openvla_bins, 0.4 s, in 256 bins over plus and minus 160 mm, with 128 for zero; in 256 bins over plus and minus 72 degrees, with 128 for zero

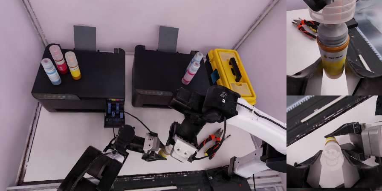R 103 179 583, -42 82 38, -88 -48 6, 37. L 87 234 678, 97 24 3, -19 83 -52, 36. Camera 821, 15 -49 -86

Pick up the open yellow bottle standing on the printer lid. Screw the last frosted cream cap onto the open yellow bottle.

128 128 129 128 128 128 0 128 128 128 128 128 128 0
